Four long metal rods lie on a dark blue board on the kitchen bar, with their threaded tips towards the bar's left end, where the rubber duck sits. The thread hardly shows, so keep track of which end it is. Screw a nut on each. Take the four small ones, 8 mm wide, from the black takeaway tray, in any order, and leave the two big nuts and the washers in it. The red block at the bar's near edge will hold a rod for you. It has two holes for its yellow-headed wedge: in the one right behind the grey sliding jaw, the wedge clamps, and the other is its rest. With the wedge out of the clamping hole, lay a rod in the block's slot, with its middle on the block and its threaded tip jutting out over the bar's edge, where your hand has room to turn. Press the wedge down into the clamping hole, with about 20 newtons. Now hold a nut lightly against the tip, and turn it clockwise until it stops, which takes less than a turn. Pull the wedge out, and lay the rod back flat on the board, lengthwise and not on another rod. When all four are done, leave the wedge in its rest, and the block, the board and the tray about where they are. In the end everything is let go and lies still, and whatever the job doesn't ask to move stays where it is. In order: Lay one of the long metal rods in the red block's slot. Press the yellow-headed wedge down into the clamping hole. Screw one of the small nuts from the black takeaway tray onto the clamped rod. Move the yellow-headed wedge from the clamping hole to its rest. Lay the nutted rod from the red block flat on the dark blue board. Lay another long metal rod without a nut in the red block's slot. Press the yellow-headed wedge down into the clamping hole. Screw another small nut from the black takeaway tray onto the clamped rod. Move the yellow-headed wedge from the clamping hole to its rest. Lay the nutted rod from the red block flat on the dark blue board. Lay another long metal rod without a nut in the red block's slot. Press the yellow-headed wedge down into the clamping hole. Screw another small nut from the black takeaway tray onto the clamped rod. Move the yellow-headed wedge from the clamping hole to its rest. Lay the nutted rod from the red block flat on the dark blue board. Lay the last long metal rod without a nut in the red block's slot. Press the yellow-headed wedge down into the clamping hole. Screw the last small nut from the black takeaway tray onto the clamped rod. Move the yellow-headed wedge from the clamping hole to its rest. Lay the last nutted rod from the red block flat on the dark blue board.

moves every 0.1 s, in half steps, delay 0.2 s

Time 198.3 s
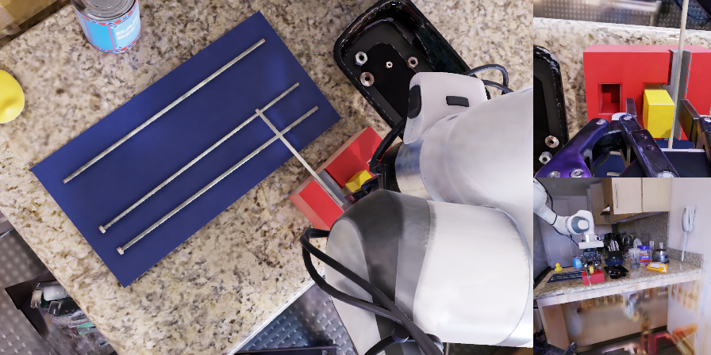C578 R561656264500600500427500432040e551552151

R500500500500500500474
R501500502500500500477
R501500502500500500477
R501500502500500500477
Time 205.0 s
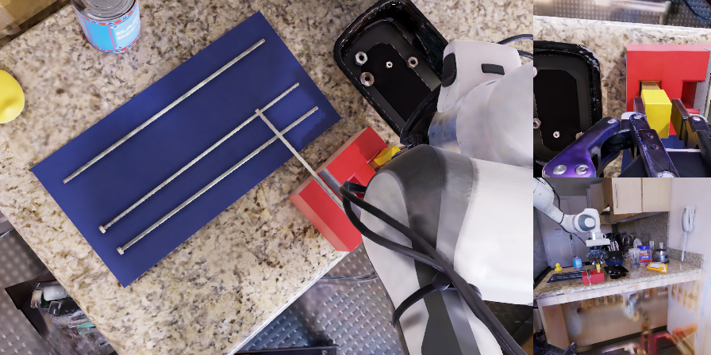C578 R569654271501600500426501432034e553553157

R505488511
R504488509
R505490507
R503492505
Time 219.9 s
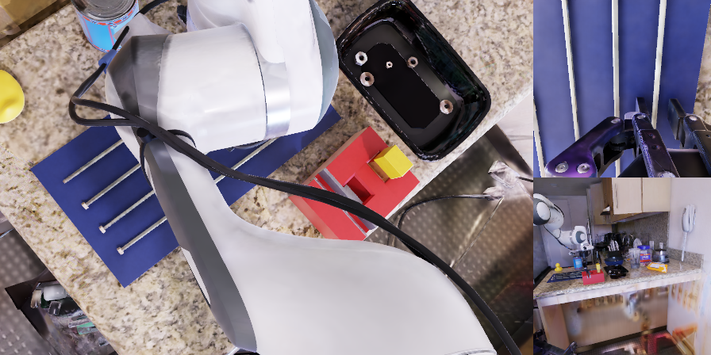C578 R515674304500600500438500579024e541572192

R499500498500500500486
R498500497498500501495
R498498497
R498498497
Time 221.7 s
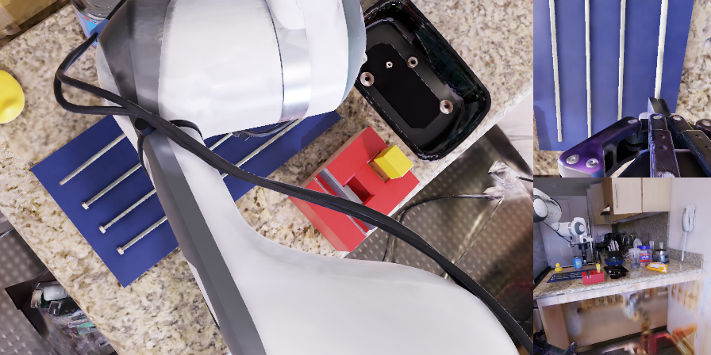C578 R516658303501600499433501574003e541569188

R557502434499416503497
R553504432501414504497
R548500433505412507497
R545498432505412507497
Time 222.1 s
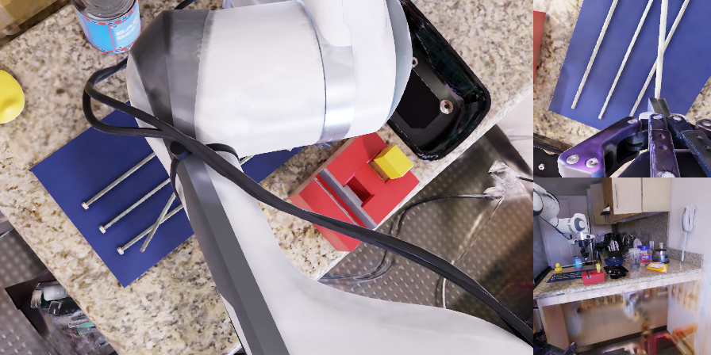C578 R524654297502600497410503544003e544565182

R544496430506412505497
R544496430506412505497
R544496430507412507497
R544496430507412507497
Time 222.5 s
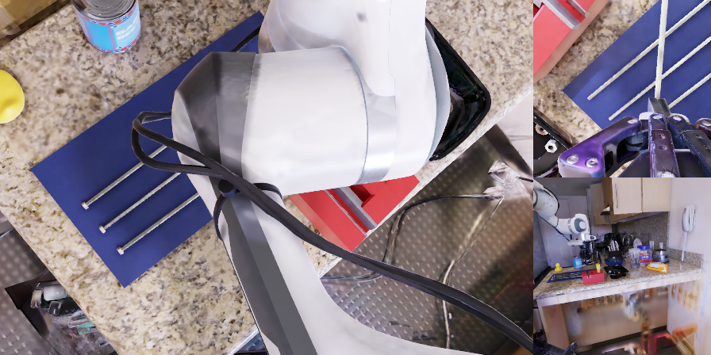C578 R532656289502600496400502501003e547561176

R545496432507412507497
R545496435508414504497
R543498436508414504497
R529496453508440504497
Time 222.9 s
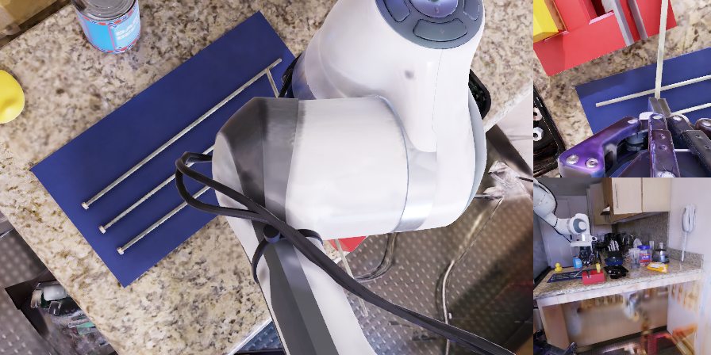C578 R539657281501600496409499459003e549557168

R514494468508464504497
R504490485509482503497
R498490494509490503497
R498490497509492503497
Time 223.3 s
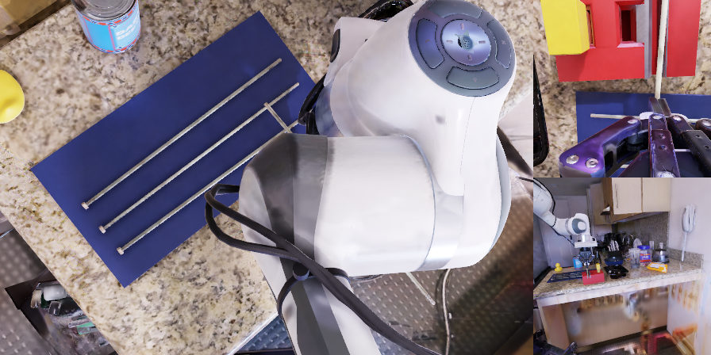C578 R544657274501600496424498435003e550555163

R498492497509494503497
R499492496507496503497
R499492496
R501496497
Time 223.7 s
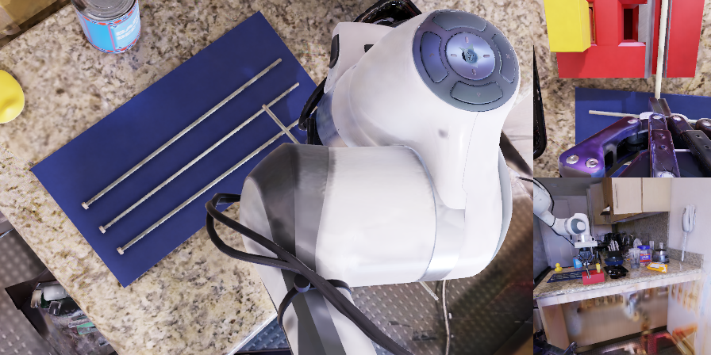C578 R544657274501600498426499433003e550554161

hold
hold
R499502503
R498502504
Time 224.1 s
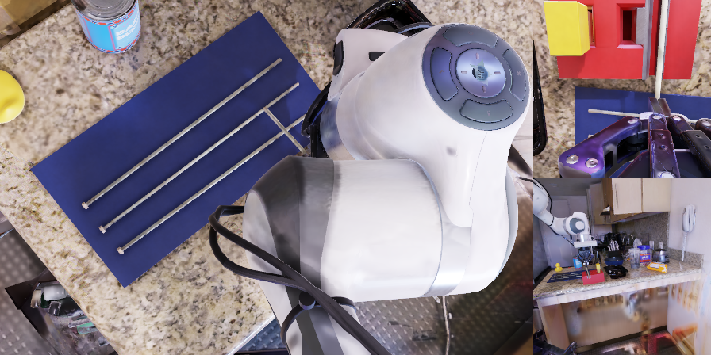C578 R544656273500600500427500432003e550554159

R498502504
R499502503
R501502504
R501502504
R501502504
R501516504e500502510
R501544504e502506520
R501556504e504506524
R501548502e504506519
R500530500
R501512502
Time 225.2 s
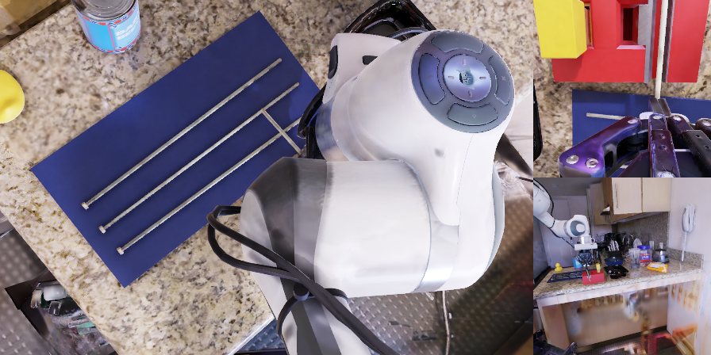C578 R544661274500600500427500432003e550554161

hold
hold
hold
R502500499502500499522
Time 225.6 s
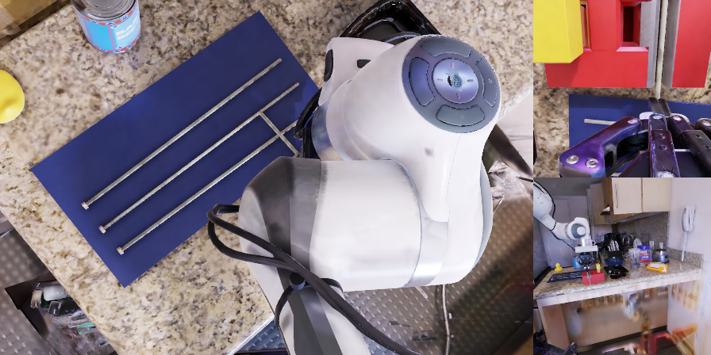C578 R544664274499600499427499432003e550555162

R502500499500500500522
R502500496500500500521
R502500496500500500513
hold
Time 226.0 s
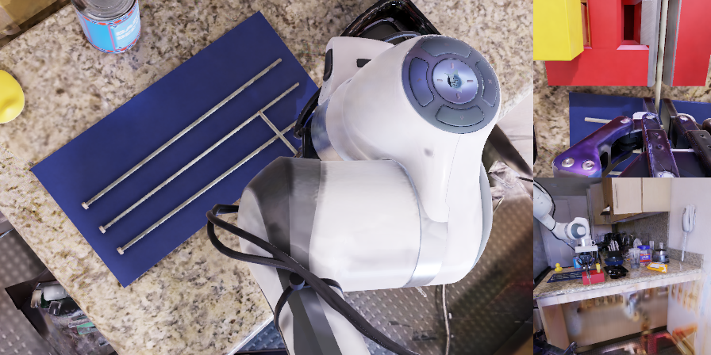C578 R544663274499600500427499432017e550555162

hold
hold
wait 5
R500466500
R500434500
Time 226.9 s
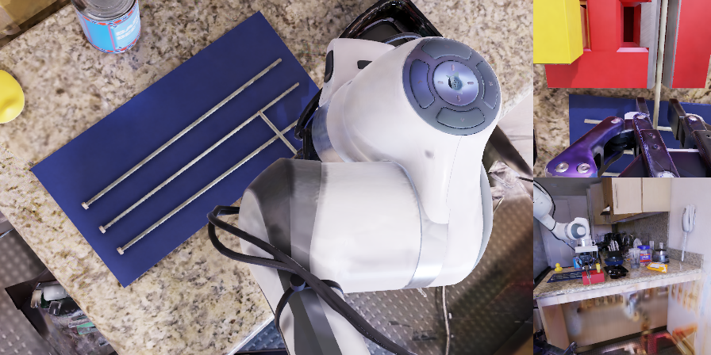C578 R544664274499600500427499432025e550555162

R506394498
R510366498
R541382496497500499523
R569412494496500501523
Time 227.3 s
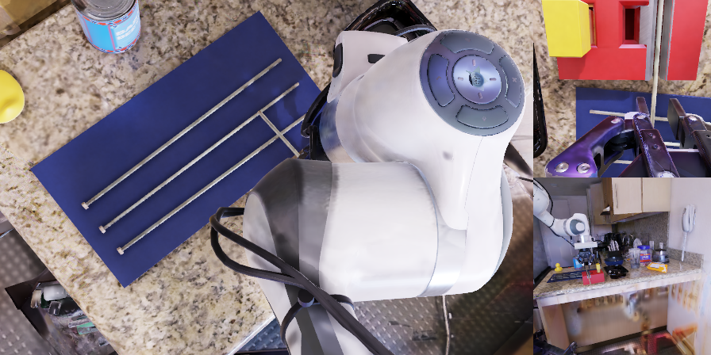C578 R545655274500600501427501432025e550554159

R598454493494500502521
R613484495494500502512
R606502495495500503500
R593508497495500503500
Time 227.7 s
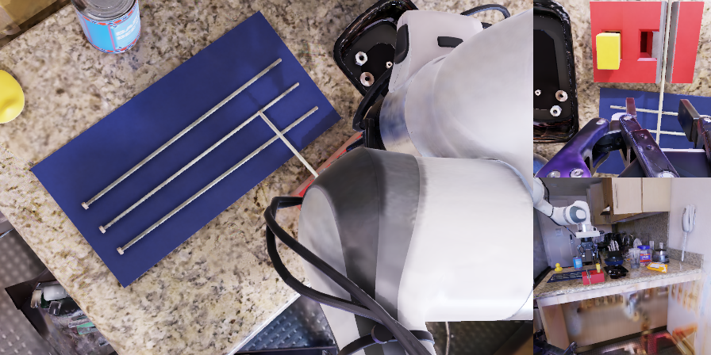C578 R555641273501600502427502432046e550552153

R558522499495500503500
R530536501495500503500
R508550504495498503500
R498556508
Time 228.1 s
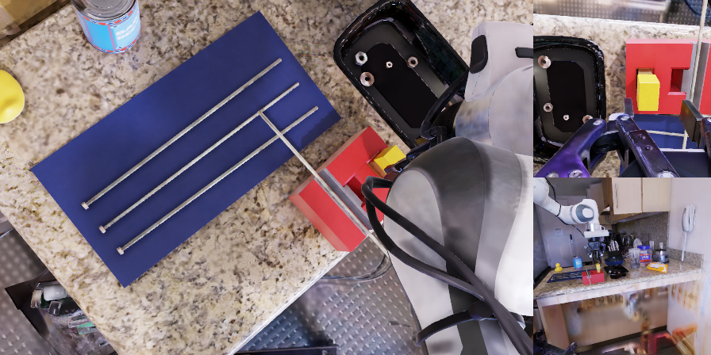C578 R569642271501600502426502433048e552552153

R498558511
R498558511
R498542511
R498526511
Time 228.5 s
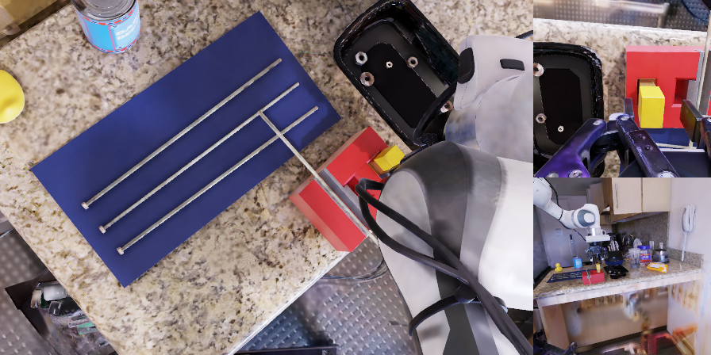C578 R570649271501600500427501432048e553553155

R498514511
R498508511
R498506511
R498506511
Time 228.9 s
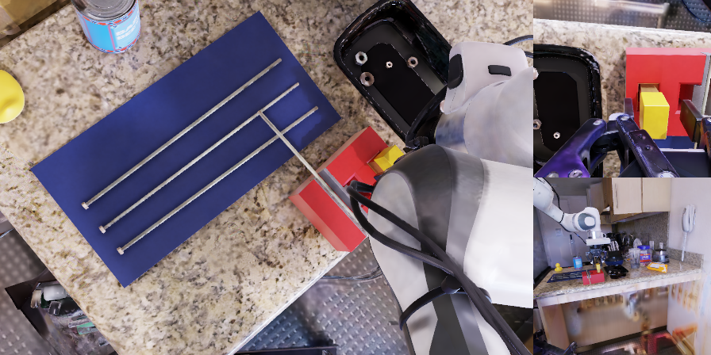C578 R570652271500600500427500432048e553553156

R498506511
R498506511
R500502510
R500500507
R501498504
hold
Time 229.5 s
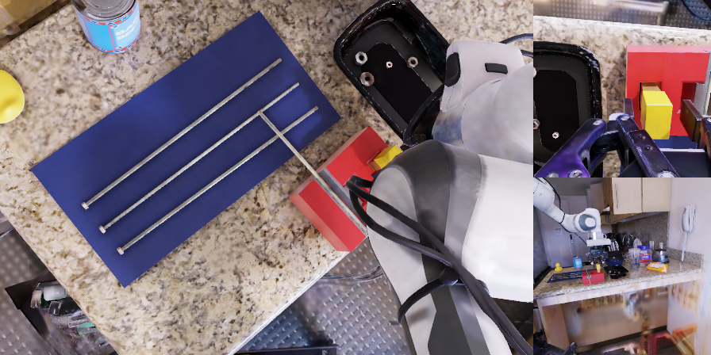C578 R569653272500600500427500432048e553553157

hold
hold
hold
hold
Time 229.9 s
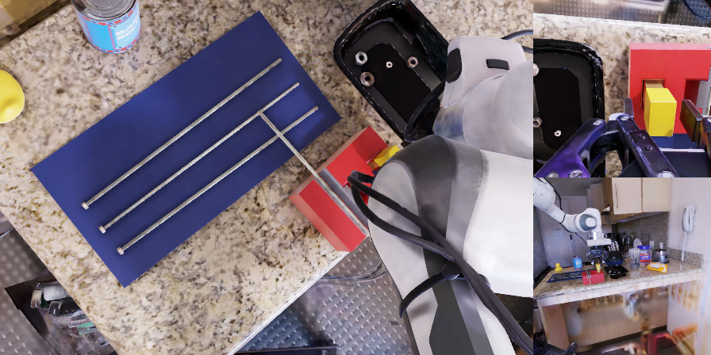C578 R569653272500600500427500432048e553553158

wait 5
R501498497499500498460
R499498498499500498460
R499498498500500500460
R500498500500502500463
R502498499500502500472
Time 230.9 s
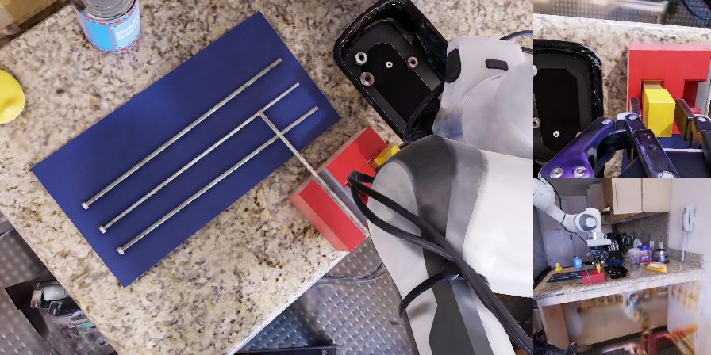C578 R569653272499600500427499432032e553553158

R502498499500502500477
R502498499500502500477
R502498499500502500477
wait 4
R500478500
R500458500
R499446503
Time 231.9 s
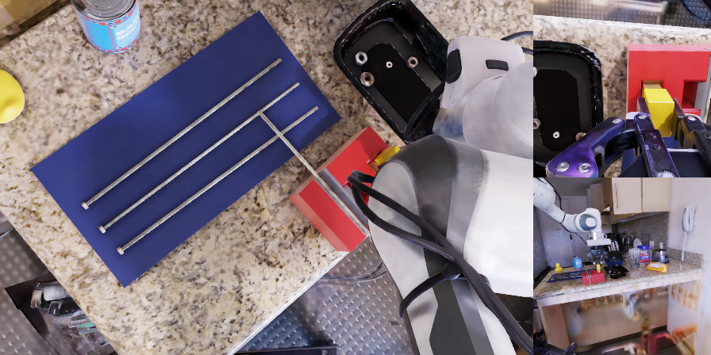C578 R569653272499600499427499432023e553553158

R499440503
R498444501
R499452498
R485470486
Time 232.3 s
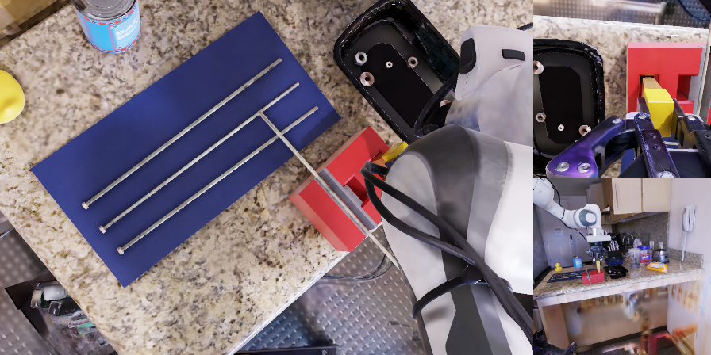C578 R569647272499600499426499432023e553553157

R472484473
R454500459
R441510446
R451512454
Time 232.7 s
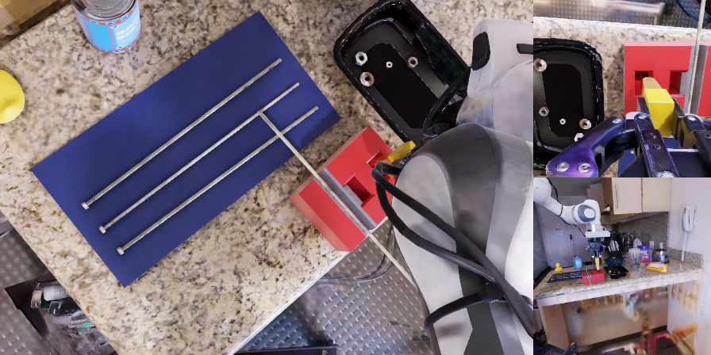C578 R568642271499600499426499432023e553553154

R467508467
R485502481
R493502493
R494502499
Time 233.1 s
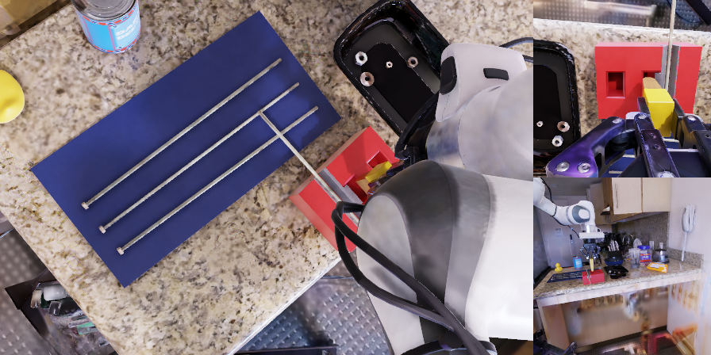C578 R562643265499600497427497432023e551552150

R496502501
R496502501
R496500501
hold
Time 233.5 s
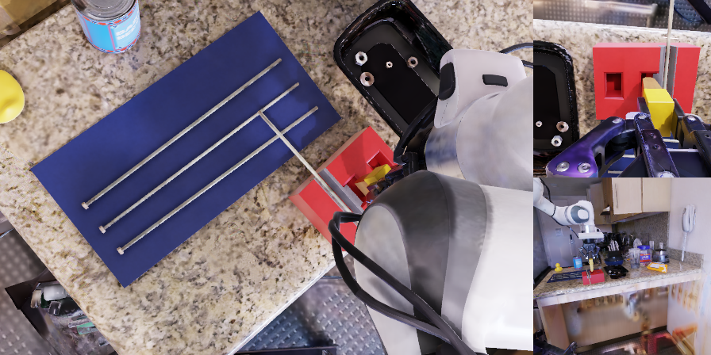C578 R562643265499600498426498432023e551552149

hold
hold
hold
hold
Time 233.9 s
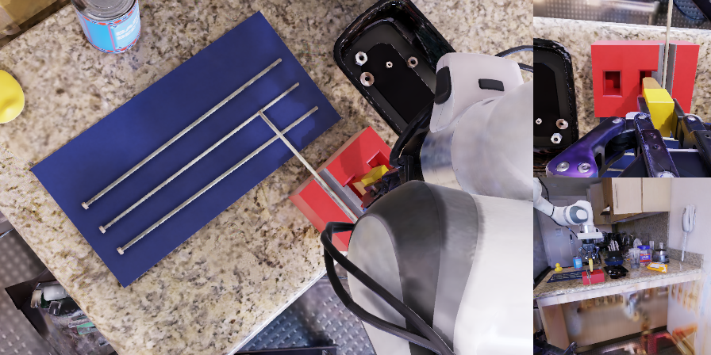C578 R561643264500600500426500432023e550551147

hold
hold
hold
R500512500
